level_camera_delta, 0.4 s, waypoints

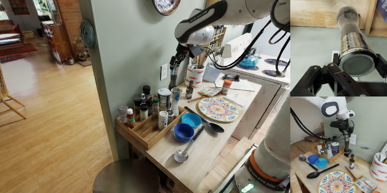R 192 374 883, -22 94 24, -69 3 -72, 63. Camera 644, 0 57 82, 100 0 0

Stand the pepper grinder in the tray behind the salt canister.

R444497502499501502459
